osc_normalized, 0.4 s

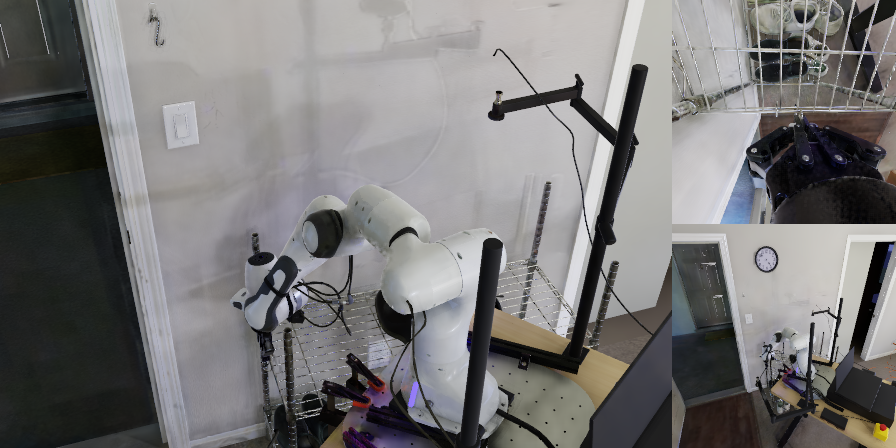R 585 -139 -323, 0 5 -100, -79 61 4, 6. Camera -508 1083 1397, 45 -65 -61, -82 -57 0

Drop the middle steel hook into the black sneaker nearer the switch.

[-0.057, -0.059, 0.521, 0.000, 0.000, 0.000, 0.99]
